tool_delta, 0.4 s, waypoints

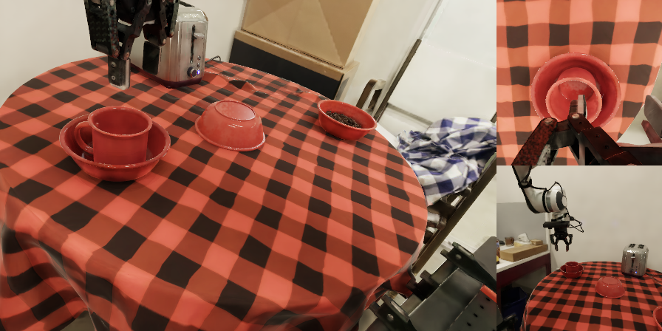R -102 158 382, 0 100 3, -32 3 -95, 61. Camera 349, 14 55 82, 97 -24 0

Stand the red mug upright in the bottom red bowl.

R498500502500500500499
